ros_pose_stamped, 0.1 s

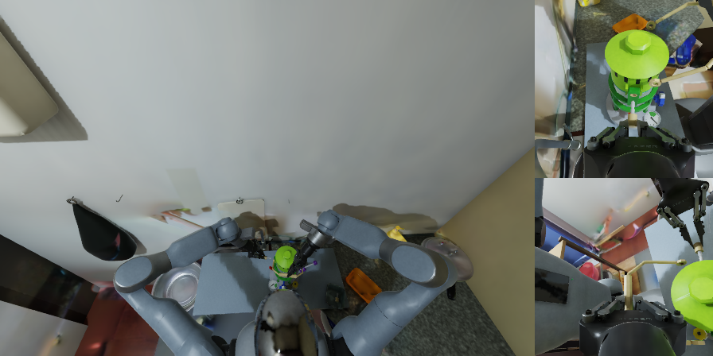R 274 -66 385, -44 58 -69, 78 -13 -61, 14. L 404 40 279, -7 -51 -86, -99 13 1, 15. Camera -41 38 1313, 70 -3 -72, -5 -100 -1
right_pose: {position: {x: 0.2743, y: -0.0657, z: 0.3846}, orientation: {x: -0.750, y: -0.529, z: 0.014, w: 0.396}}
right_gripper: {position: 0.0138}
left_pose: {position: {x: 0.4036, y: 0.0401, z: 0.2788}, orientation: {x: 0.637, y: -0.724, z: 0.173, w: 0.202}}
left_gripper: {position: 0.0154}

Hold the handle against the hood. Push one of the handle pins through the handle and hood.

right_pose: {position: {x: 0.2742, y: -0.0623, z: 0.3774}, orientation: {x: -0.752, y: -0.523, z: 0.020, w: 0.400}}
right_gripper: {position: 0.0000}
left_pose: {position: {x: 0.4036, y: 0.0404, z: 0.2786}, orientation: {x: 0.637, y: -0.724, z: 0.173, w: 0.201}}
left_gripper: {position: 0.0003}
